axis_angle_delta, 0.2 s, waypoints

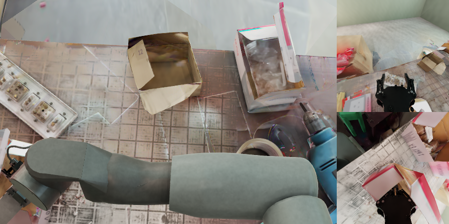R 281 262 35, 4 41 -91, 58 73 35, 4. L 471 333 212, 80 -23 -56, -26 -96 2, 70. Camera 149 -22 949, 31 3 -95, 9 -100 0

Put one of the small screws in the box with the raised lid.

right position: 0.0 0.1 0.0; rotation: -0.78 0.33 0.53 0.2; gripper: 0.0
